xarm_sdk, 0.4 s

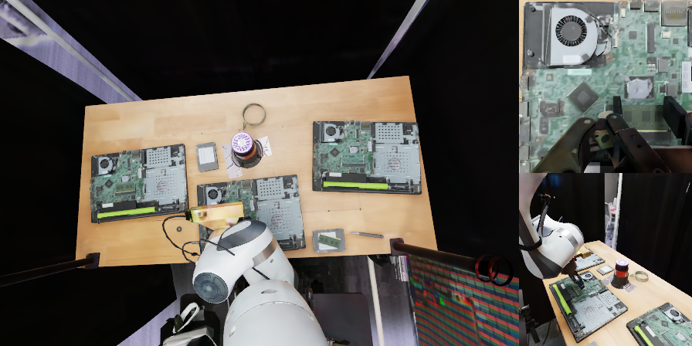R 401 199 55, 37 9 -93, 23 -97 0, 45. Camera 424 58 861, 16 10 -98, 13 -99 -8
arm.set_servo_cartesian([401.4, 199.3, 54.7, -180.0, -22.1, 13.3])
arm.set_gripper_position(432)

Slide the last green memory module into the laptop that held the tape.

arm.set_servo_cartesian([399.4, 198.0, 56.8, -179.9, -21.9, 13.2])
arm.set_gripper_position(435)
